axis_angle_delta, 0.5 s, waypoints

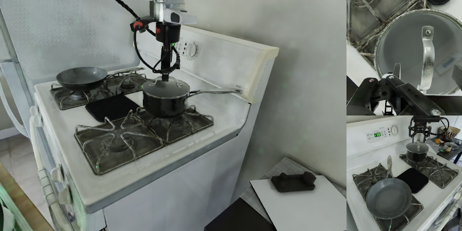R 573 -50 166, -3 0 -100, 79 61 -2, 76. Camera 72 -469 417, 68 51 -53, 62 -78 5

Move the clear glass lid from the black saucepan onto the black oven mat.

position: 0.1 -0.2 -0.6; rotation: -0.02 -1.00 0.01 1.4; gripper: 0.7
